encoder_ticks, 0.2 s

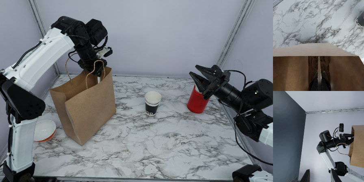R joints 23 53 34 40 -31 107, 252 -197 401, 53 79 32, 10 32 -94, 29. L joints -34 118 141 -92 -5 -2, 366 169 290, 36 -12 -92, -50 -86 -8, 6. Camera -180 11 682, 75 -2 -66, 1 -100 4
2314,2647,2440,2500,1696,3268,29,1663,3385,3647,1005,1994,2028,6

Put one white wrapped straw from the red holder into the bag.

2314,2647,2440,2499,1696,3268,30,1660,3414,3690,968,1989,2026,5
